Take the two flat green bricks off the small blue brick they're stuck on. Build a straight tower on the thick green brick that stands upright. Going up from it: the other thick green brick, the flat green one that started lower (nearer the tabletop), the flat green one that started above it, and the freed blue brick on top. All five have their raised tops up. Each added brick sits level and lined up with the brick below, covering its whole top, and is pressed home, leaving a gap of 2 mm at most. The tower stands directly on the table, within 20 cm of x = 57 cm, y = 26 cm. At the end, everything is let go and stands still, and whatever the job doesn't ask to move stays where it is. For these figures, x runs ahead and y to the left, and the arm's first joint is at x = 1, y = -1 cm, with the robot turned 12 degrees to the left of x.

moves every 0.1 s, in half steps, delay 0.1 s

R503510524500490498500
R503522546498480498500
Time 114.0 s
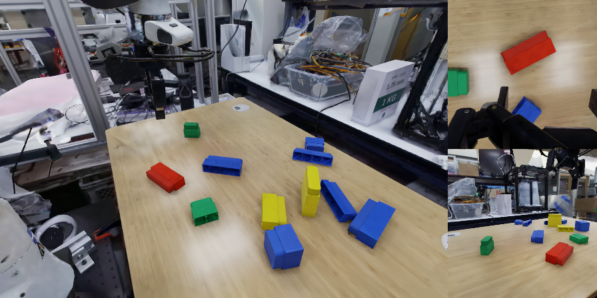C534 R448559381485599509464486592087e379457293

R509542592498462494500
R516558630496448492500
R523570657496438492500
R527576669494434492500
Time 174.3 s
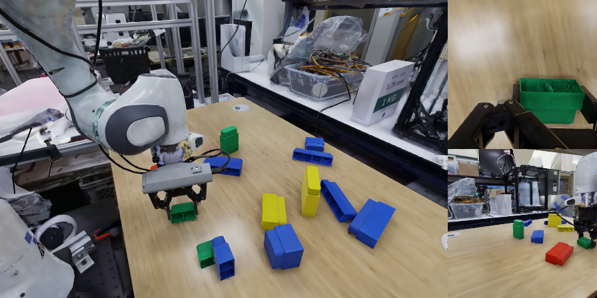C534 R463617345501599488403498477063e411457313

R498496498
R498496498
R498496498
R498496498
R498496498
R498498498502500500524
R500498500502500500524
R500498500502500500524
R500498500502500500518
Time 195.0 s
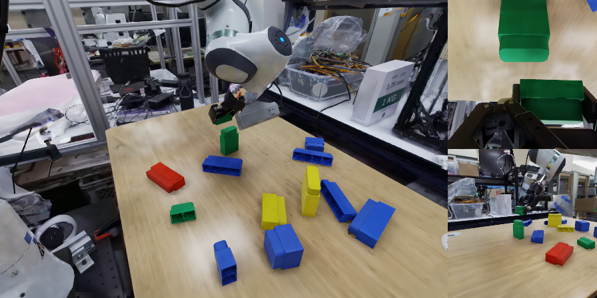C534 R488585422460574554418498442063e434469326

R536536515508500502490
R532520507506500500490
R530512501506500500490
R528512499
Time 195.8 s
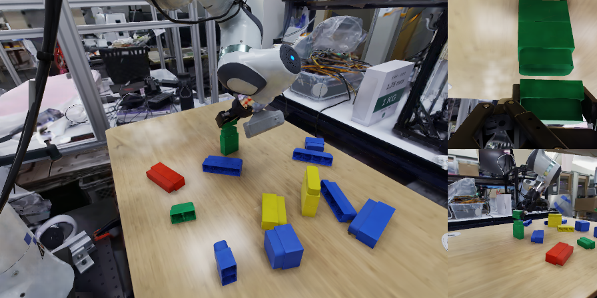C534 R492590424458571557419499442063e441474328

R500502504
R498496504
R496494502
R498496498
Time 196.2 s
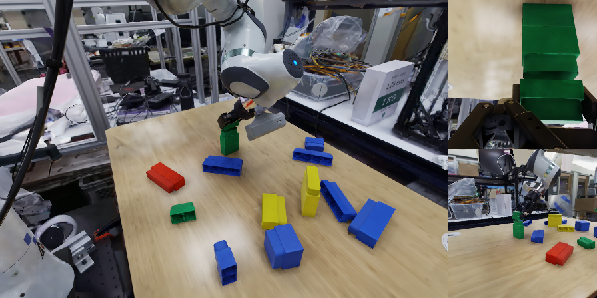C534 R493591425458570558419499442063e442476328

R498498496
R498498496
R498498496
R498498496
R498498496
R498498496
R498502494
R500506492500500502490
R500510492
R500514492
R500518492
R498520494
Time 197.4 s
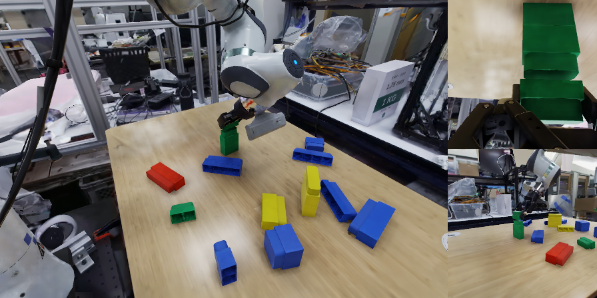C534 R493591425458570558419499442063e442476328

R498522494
R500524496
R500524496
R502526496
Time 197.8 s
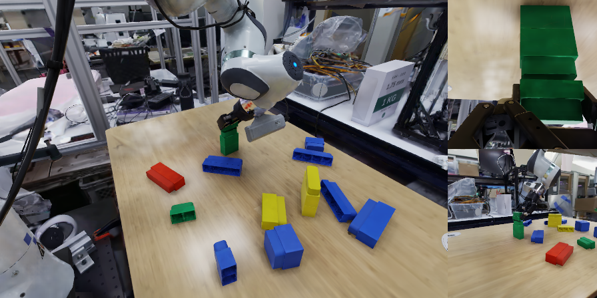C534 R493592424457570557419498442063e443476329

R504528498
R504530498
R506526498
R506522500
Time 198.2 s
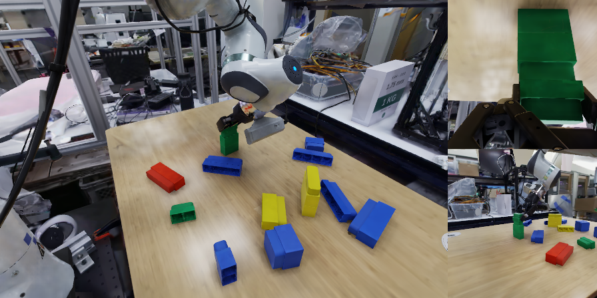C534 R492594424456569557419497441063e443477329

R508518500
R508516500
R508516500
R508516500
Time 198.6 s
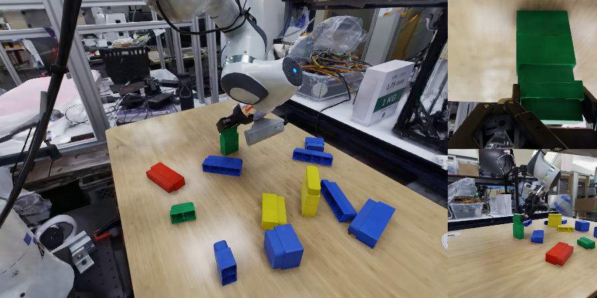C534 R492595424456569557419498441063e444477329

R508514500
R506512500
R502510500
R502504502
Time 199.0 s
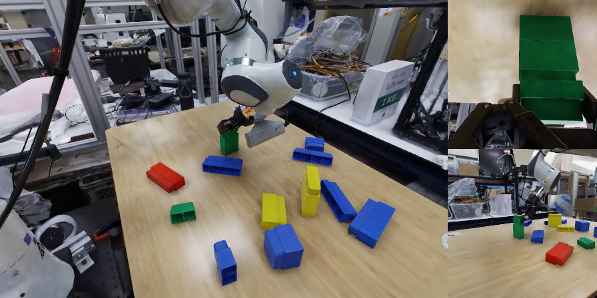C534 R493597424457570558419498442063e444478329

R502498504
R502494504
R502494504
R502494504
R500494502
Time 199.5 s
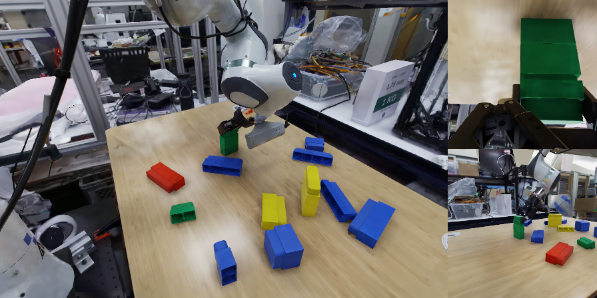C534 R493597424457570558419499442063e445478329

R500496502
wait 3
R498504500
R498508500
R498514500
R498518500
R498520500
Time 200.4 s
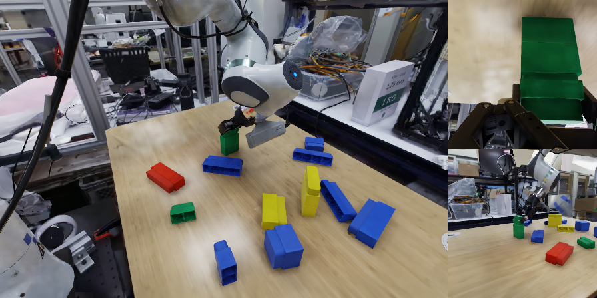C534 R493597424457570558419499442063e445478329

R498522500
R500518500
R500516500
R500516500
R500516500
R500516500
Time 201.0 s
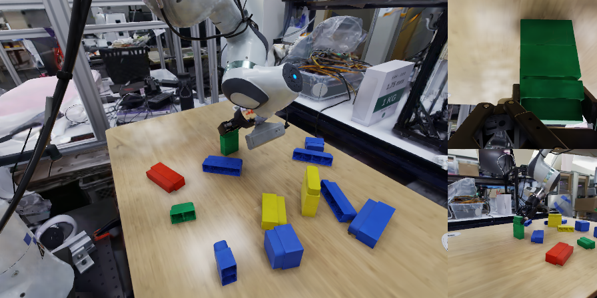C534 R493598424457569558419498442063e445479329

R500512500
R500508500
R500508500
R500508500
R500508500
R500508500
R500508500
R500508500
R500508500
R500508500
R500508500
R500504500498500500524
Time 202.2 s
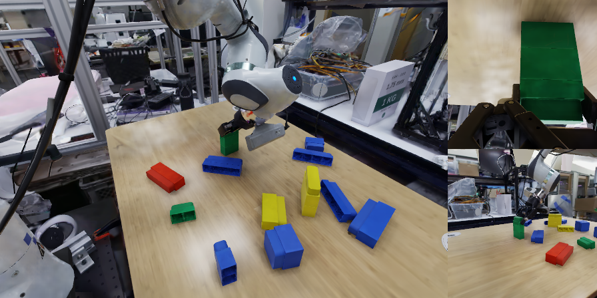C534 R493599424457569558419499442063e445479330

R500500500498500500524
R500500500498500500524
R498496500498500502519
R506464492500500500510
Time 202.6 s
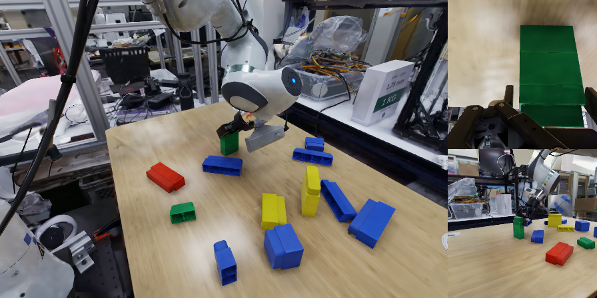C534 R493601424457570558419498442086e446479330

R515432483
R523384465496500496500
R524344447490502494500
R504334424471506485500
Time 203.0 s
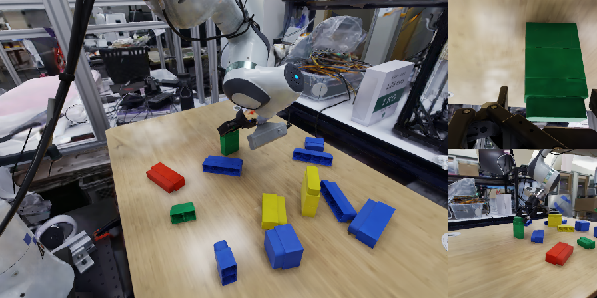C534 R496593423459570558419501442087e442476328

R479338409453512475500
R438378388441516470500
R408414373437520466500
R395448357435522464500
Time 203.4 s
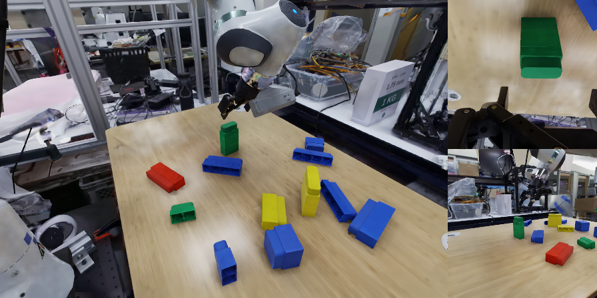C534 R495575413472586542417499445087e427465322

R393466345435524462500
R399476341435526462500
R403480341435526462500
R405484345435526462500
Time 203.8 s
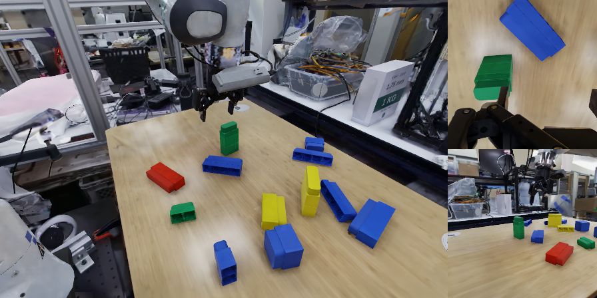C534 R483574397487598516413497451087e410458316

R407490347435526462500
R411502347433526464500
R417510347433528464500
R431536360433528464500
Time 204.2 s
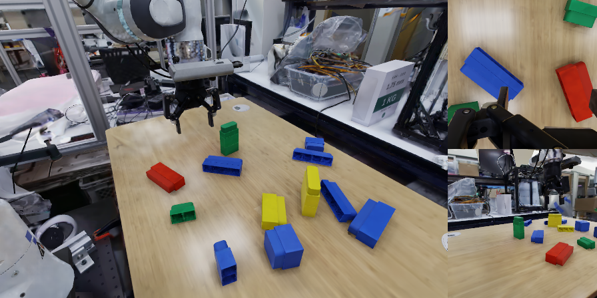C534 R468576377505598480409496459087e397455312

R444556372431526464500
R465582395431526466500
R483602418429526468500
R502606438439524474500
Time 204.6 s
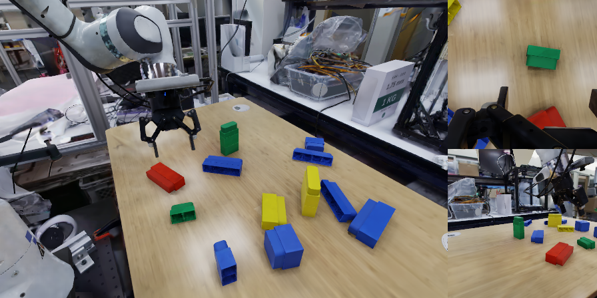C534 R458588362516584447405497468087e400457317

R513604454447522478500
R523586467465518483500
R529566473480514487500
R529530481488512486500
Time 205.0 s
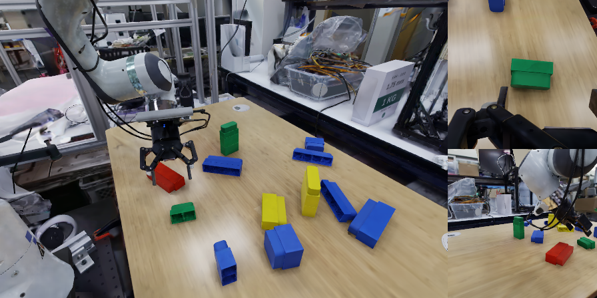C534 R456605356515571432404494474087e419463328

R531498483491508484500
R532478489493506484500
R532470489493506482500
R530468487493506482500
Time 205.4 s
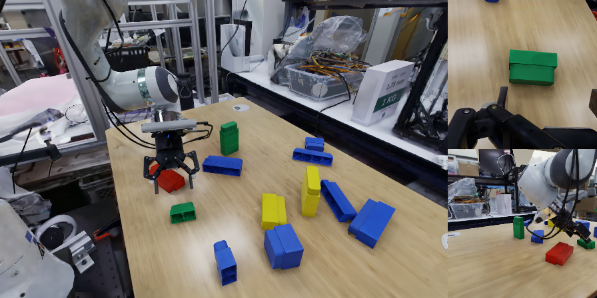C534 R457609356513571431403494475087e425467331

R528470485493506484500
R522476487496504486500
R516482489498502490500
R508488492
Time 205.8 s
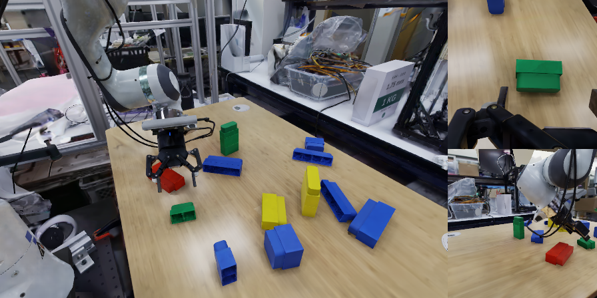C534 R460606355515568428402499478087e425467331

R504492496
R500496496
R498498496
R496500496
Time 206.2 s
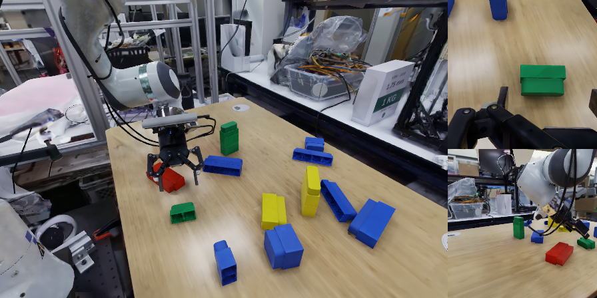C534 R461605355516568428402501478087e424466331

R496502496
R496502496
R498502498
hold
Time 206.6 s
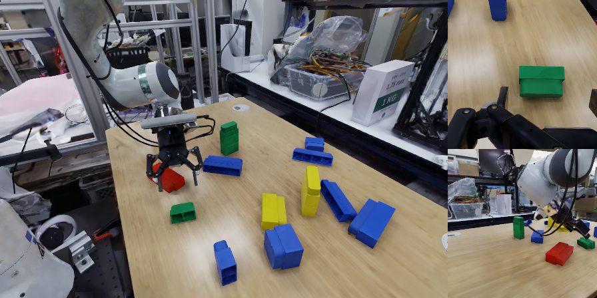C534 R460605354517567428402500478087e424466331

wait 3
R502510496
R506518488
R509530478
R509540472
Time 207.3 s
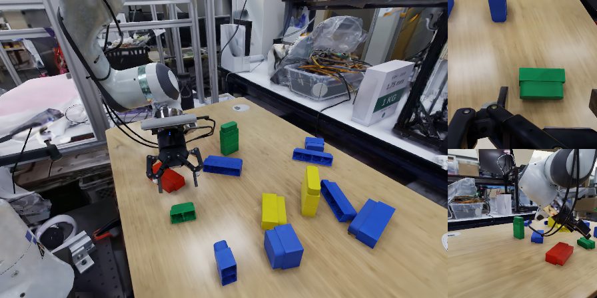C534 R461605353517567428403500478087e424466331

R509546468
R507550466502504502500
R505548470
R505546474
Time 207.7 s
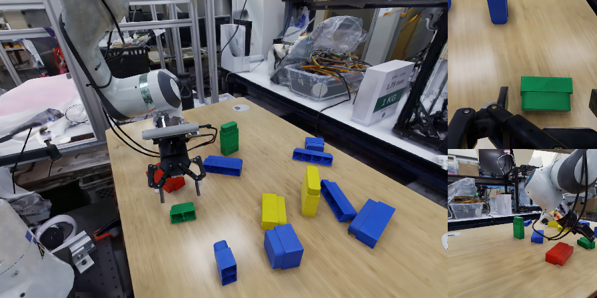C534 R462609348518567428403501477087e425466330

R503542480
R501538484
R500532490
R500526494
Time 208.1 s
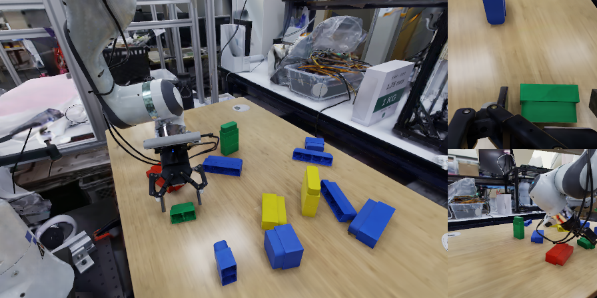C534 R463613344517567428403500478087e427467331

R500522498
R500520500
R500518502
R500518502
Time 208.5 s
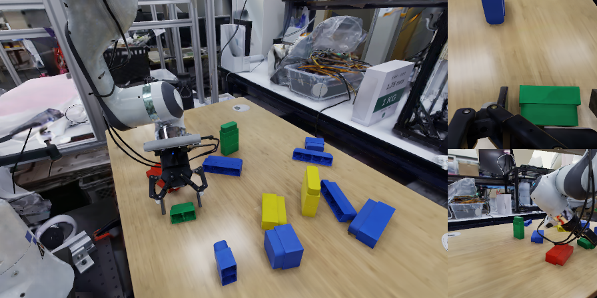C534 R463614343517567428403500478087e428468331

R500516502
R500512502
R500506506
R500502508
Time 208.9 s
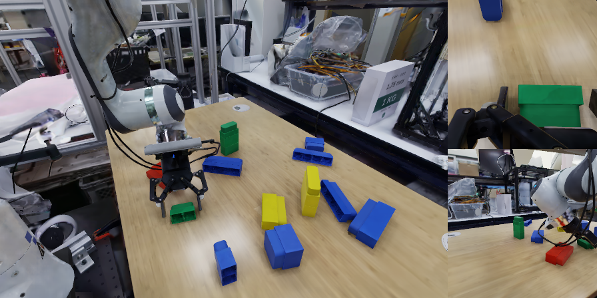C534 R463616342515568428402500479087e429469331

R500498510
R502496506
R502496502
hold
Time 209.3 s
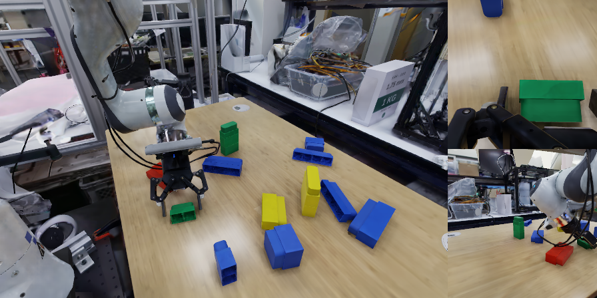C534 R463616344516569429402500479087e430469331

R500498498
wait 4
R500498498498500500460
R500498498500500500460
R500500500500500500460
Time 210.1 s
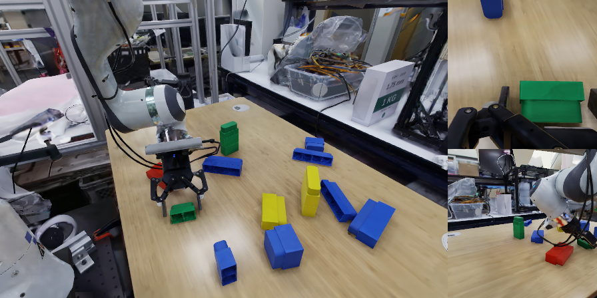C534 R463616344516568428402500479080e430469331

R500500500500500500460
R500500500500500500460
R500500500500500500460
R500500500500500500460
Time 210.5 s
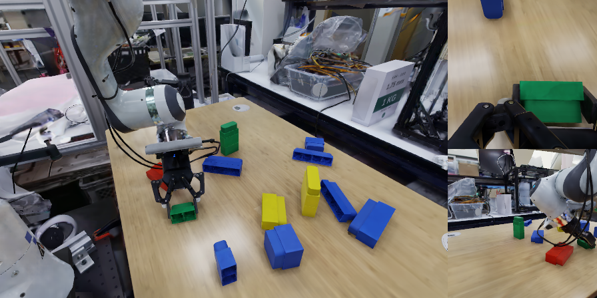C534 R463616344516568428402500479063e430469331

R500500500500500500460
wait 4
R500474500
R500448500
R502406508516496505490
R503372516534492509490
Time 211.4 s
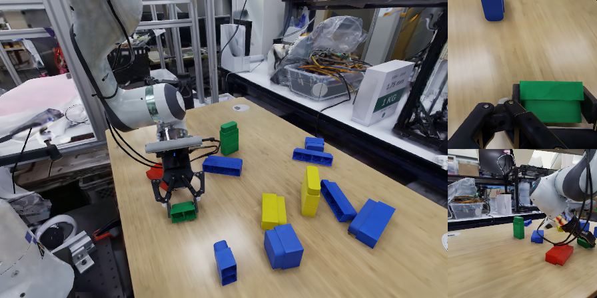C534 R464614344515568428402500479063e427467329

R509350522550486514490
R511344522562482514490
R519362539566478512490
R526386559570478512490
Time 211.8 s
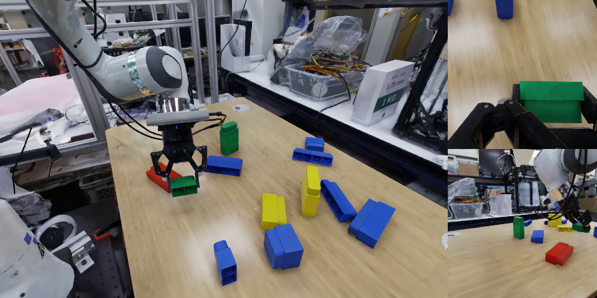C534 R466597351510583446403496476063e409458319

R533420581570478514490
R537446599571478518490
R542468611569480522490
R546480621567480524490
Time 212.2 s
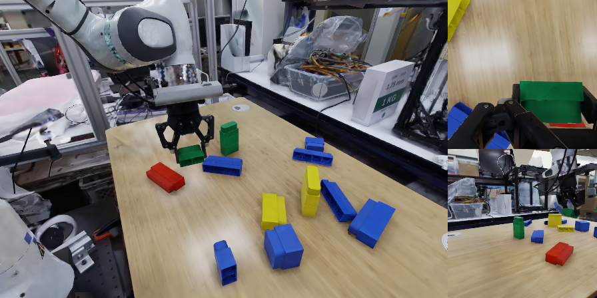C534 R471583366504598482406498466063e394455309

R552484630567480524490
R558490636567480526490
R562494638565480526490
R567496640565480526490
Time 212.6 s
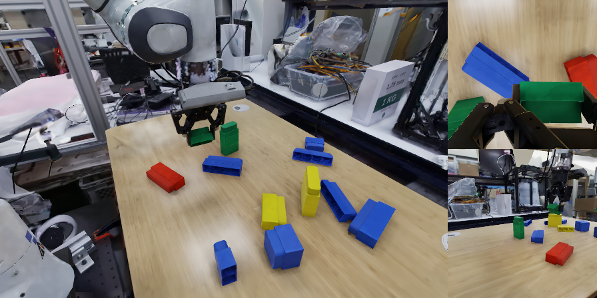C534 R476580384490598515409497458063e402456311

R571498640565482528490
R571498640563482530490
R571500640563480530490
R575502640563480530490
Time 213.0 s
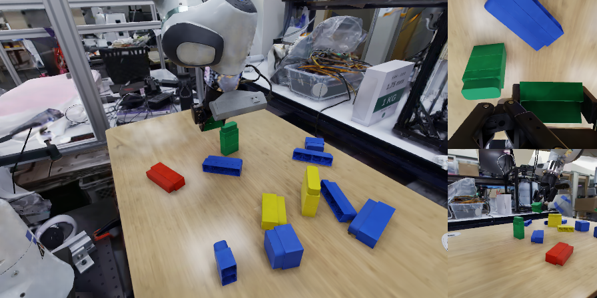C534 R482580401475588540412497452063e415459317

R572508626557484528490
R572516612553486526490
R559530582539490517490
R546540559526494509490
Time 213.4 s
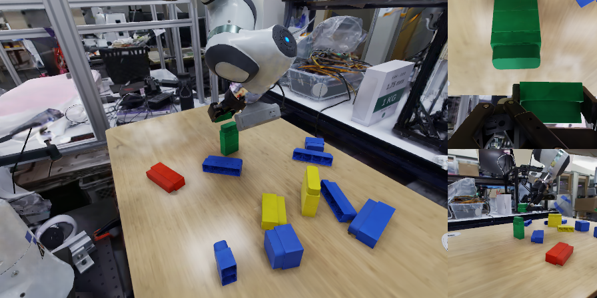C534 R489582419457568559417496444063e433469326

R531528537516496501490
R521510525512498498490
R517492515510498496490
R516486509510500496490
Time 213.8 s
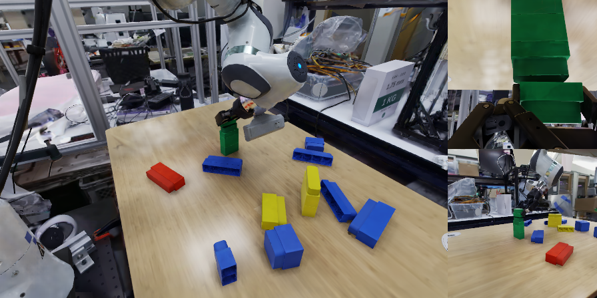C534 R491587423454565561418496443063e440474329

R514486506508500496490
R512490502508500496490
R510492500506500498490
R506496500
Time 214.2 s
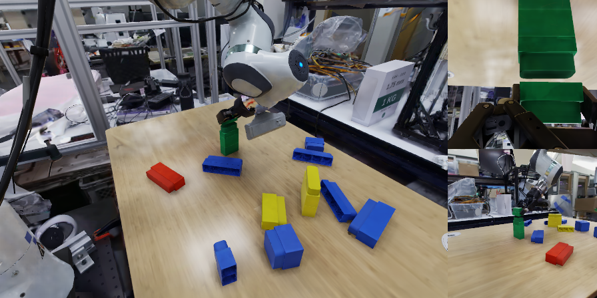C534 R493586424455564562418498443063e440474329

hold
hold
hold
hold
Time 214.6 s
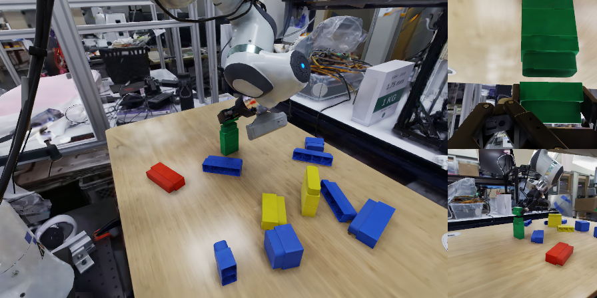C534 R493585424455563563418499443063e440474329

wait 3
R502508496502500502490
R502512494506502504490
R502516494506500504490
R502518494
